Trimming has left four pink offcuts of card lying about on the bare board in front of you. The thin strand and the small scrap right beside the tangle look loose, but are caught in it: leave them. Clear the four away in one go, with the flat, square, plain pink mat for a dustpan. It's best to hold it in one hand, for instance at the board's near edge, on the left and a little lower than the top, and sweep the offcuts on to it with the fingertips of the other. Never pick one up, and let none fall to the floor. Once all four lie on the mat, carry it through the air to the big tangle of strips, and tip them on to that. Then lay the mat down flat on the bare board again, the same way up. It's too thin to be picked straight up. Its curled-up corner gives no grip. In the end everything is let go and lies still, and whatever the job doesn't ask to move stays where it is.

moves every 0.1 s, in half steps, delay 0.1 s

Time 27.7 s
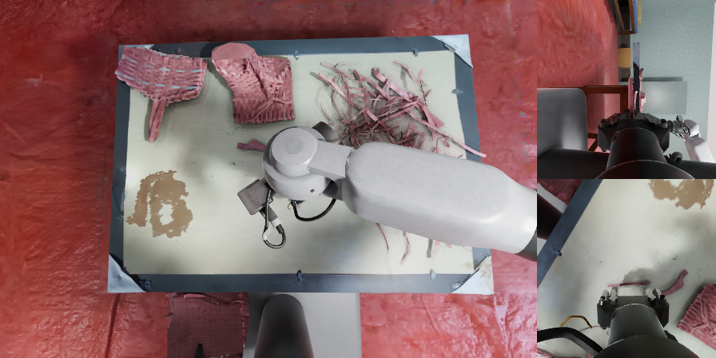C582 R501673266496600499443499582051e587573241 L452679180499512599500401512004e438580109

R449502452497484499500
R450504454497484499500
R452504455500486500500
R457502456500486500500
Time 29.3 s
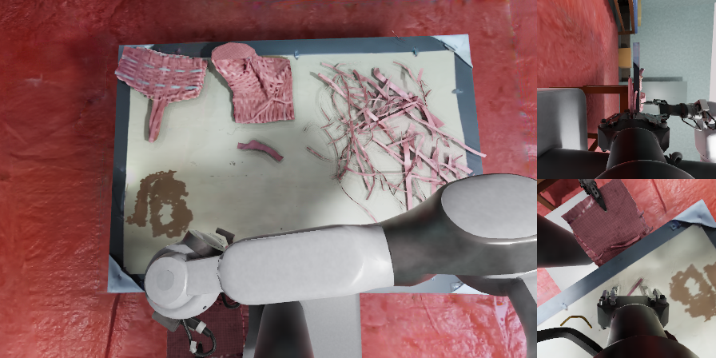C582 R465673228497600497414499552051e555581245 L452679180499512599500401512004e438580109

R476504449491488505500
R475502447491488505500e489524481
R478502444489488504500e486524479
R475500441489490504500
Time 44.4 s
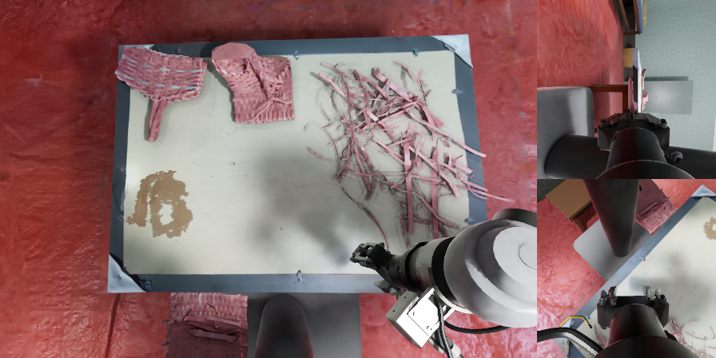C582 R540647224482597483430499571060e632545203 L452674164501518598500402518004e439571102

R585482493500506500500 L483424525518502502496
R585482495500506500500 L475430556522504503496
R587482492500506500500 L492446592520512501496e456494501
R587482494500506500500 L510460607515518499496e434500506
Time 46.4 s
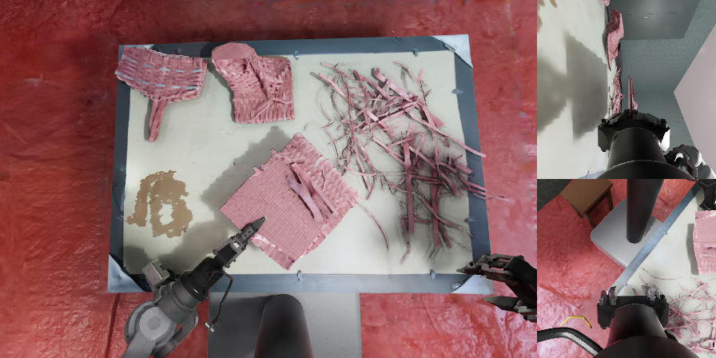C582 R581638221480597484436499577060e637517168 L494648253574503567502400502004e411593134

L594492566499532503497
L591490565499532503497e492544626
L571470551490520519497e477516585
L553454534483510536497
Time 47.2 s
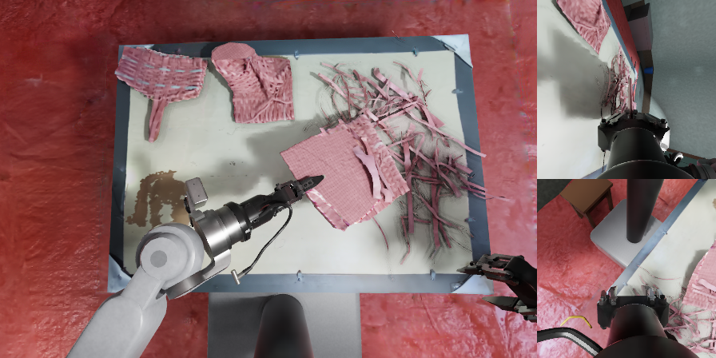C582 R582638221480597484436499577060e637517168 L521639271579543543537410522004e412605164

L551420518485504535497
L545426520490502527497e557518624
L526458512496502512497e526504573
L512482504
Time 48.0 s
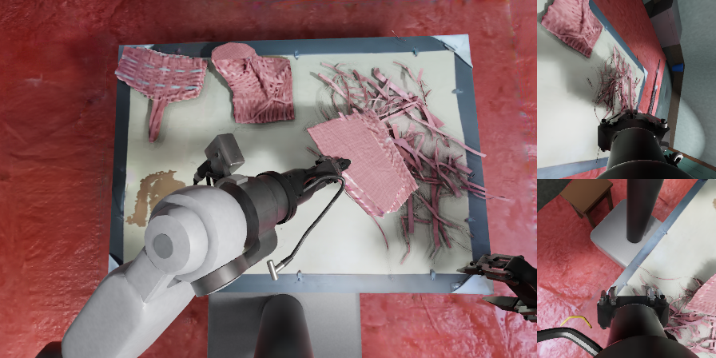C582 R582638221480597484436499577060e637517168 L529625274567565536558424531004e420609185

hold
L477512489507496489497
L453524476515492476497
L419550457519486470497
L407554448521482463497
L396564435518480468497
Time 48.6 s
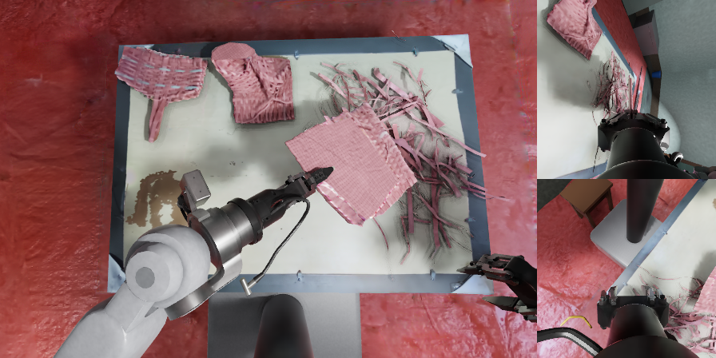C582 R582638221480597484436499577060e637517168 L520628271576544548538410522004e409603164

L388570432516476473497
L388570425511472483497
L390566425507468491497
L395558421506466494497
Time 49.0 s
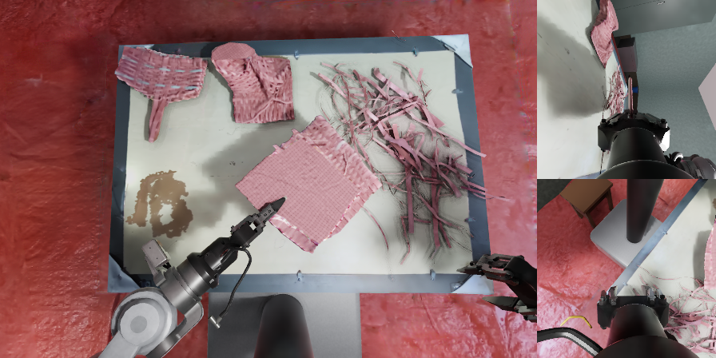C582 R582638221480597484436499577060e637517168 L501636260573523564519403514004e400589140

L395558421506466494497
L395556421508468493497e540458422
L394558423508468493497e550470431
L390558425506464494497
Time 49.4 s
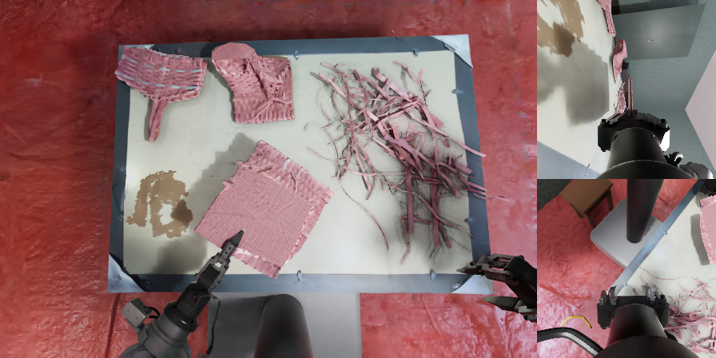C582 R582638221480597484436499577060e637517168 L478646244555511583507401508004e404578122

L392558424506464494497
L405556413507464495497
L413560406504460501497
L421560399503458501497
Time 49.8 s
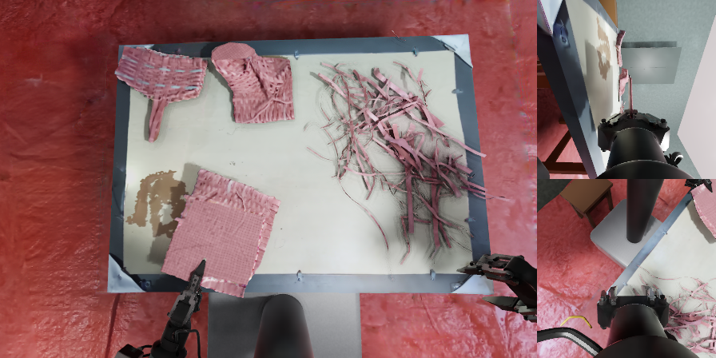C582 R582638221480597484436499577060e637517168 L458655228532502595501400502004e415576113

L423558396502458499497
L436556415500466500497
L449554433499474503497
L467548467501484502497
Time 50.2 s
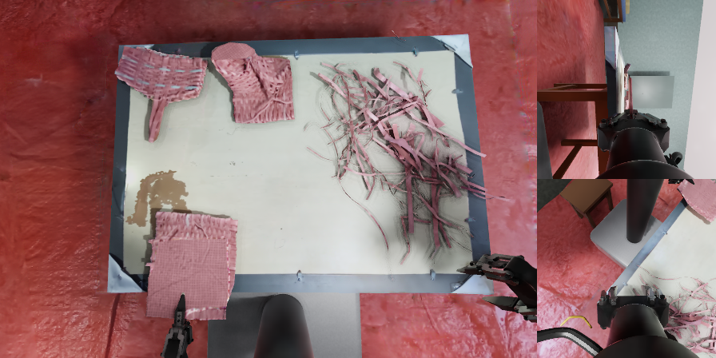C582 R582638221480597484436499577060e637517168 L444665209506500600499400500004e429579109

L484548485501492502497
L492528496e495524521
L496510499e488508508
hold
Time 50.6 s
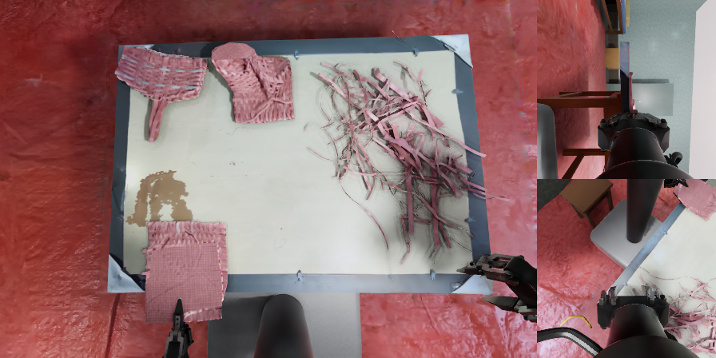C582 R582638221480597484436499577060e637517168 L441672206499499600500400499004e433584113

hold
hold
L500500500498500501514
L500500500498500501512
L500500500500500500509
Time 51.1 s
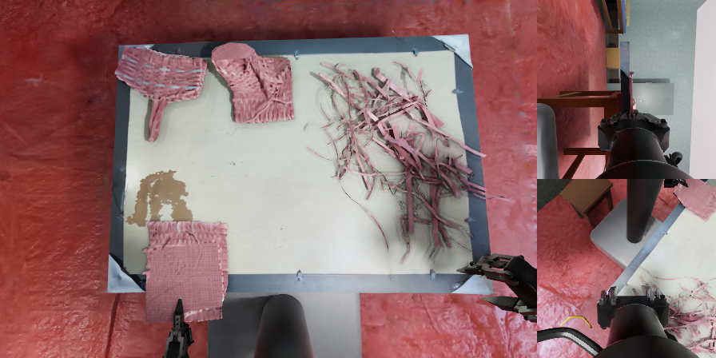C582 R582638221480597484436499577060e637517168 L441672206500500600500400500009e432584113

hold
hold
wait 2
L503500480497500499500
L507500459496500499500
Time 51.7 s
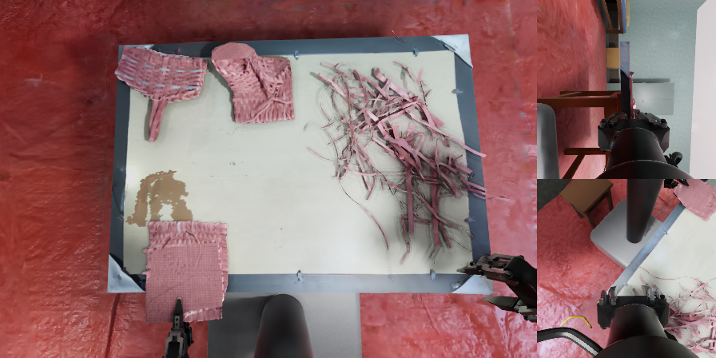C582 R582638221480597484436499577060e637517168 L441672206500500600500400500014e432584113

L510502439494500500500
L512504432492500501500
L513504436491500499500
L510502443491500499500e493480486
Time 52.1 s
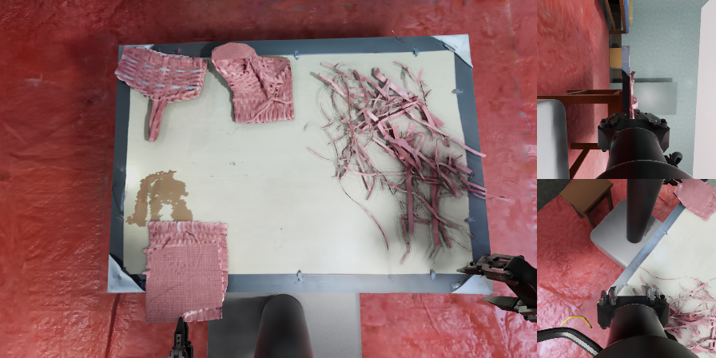C582 R582638221480597484436499577060e637517168 L443672195500504600500400504014e432580109

L506500475496500499486e488490496
L504500501498502501486
L502498529503500501493
L501498544
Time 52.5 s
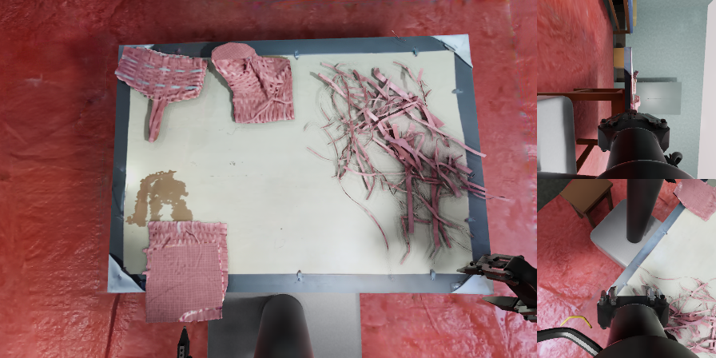C582 R582638221480597484436499577060e637517168 L444673191500507600500400507000e431578108

L499496558
L499496562
L498494565
L498494565504500501500e481518519
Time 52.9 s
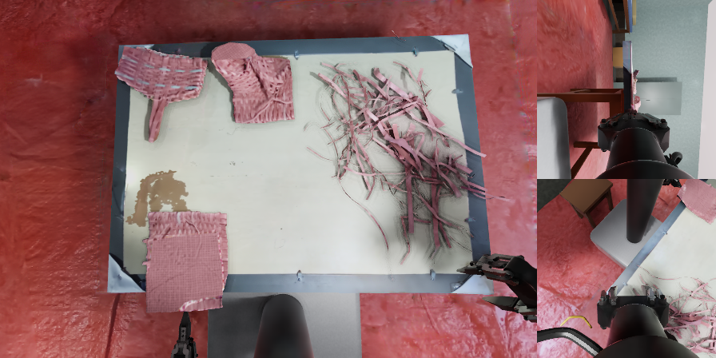C582 R582638221480597484436499577060e637517168 L444673201500507600500400507000e430580110

L497494546e481516517
L502496529
L501484491493500498514
L495470463487500498508
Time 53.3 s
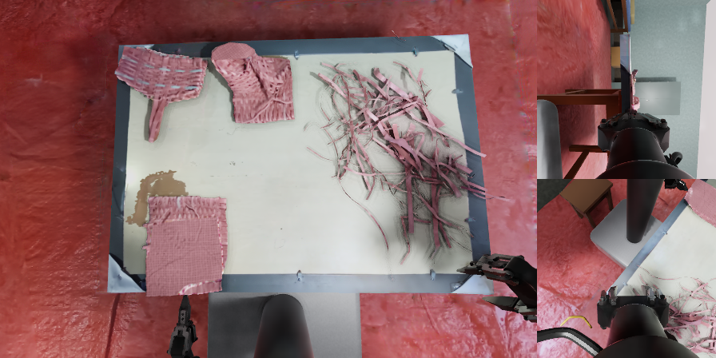C582 R582638221480597484436499577060e637517168 L444672209500506600500400506001e426579111

L487434452475500501537
L478404455464498500532
L480394467470498498540
L487410475478500497527
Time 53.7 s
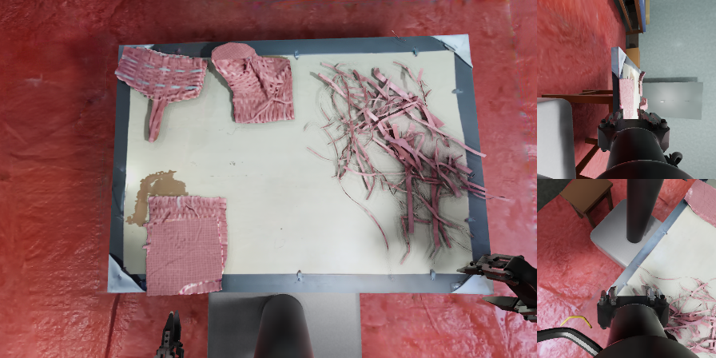C582 R582638221480597484436499577060e637517168 L441663201500525597501403525033e418560102

L492450490489500500516
L496480499498500501506
L499496503
hold
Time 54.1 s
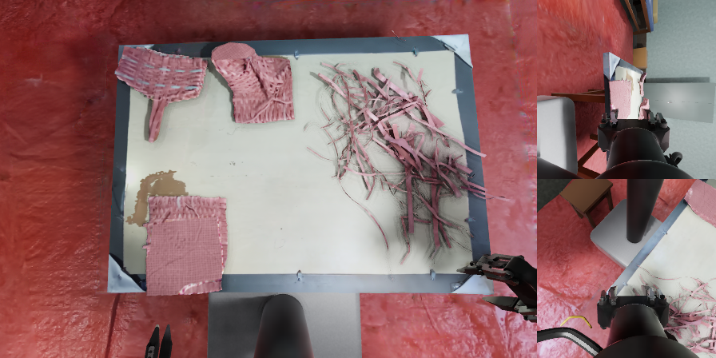C582 R582638221480597484436499577060e637517168 L440652198500534594500406534059e412544099

hold
hold
hold
hold
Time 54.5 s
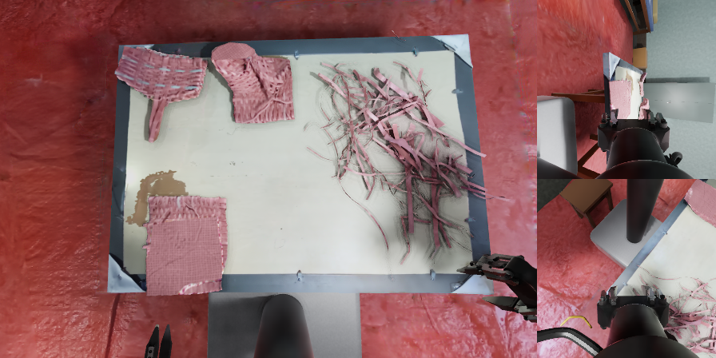C582 R582638221480597484436499577060e637517168 L439652198500534594500406534059e412544099

hold
hold
hold
hold
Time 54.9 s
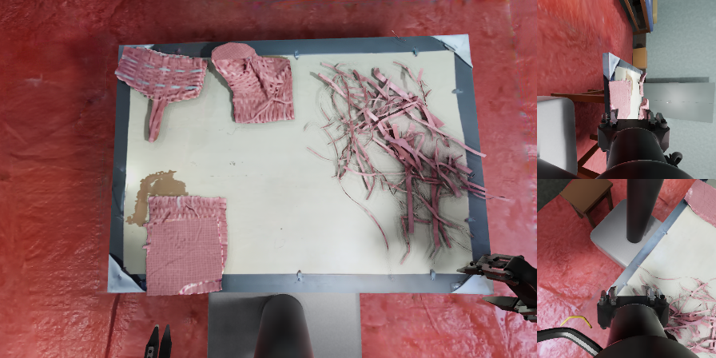C582 R582638221480597484436499577060e637517168 L439652198500534594500406534059e412544099

hold
hold
hold
hold
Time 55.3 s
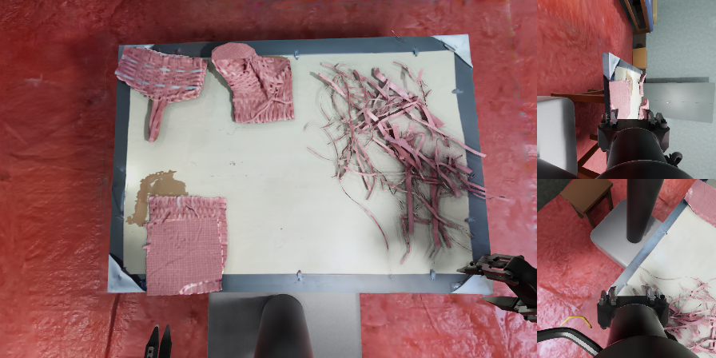C582 R582638221480597484436499577060e637517168 L439652198500534594500406534059e412544099

done
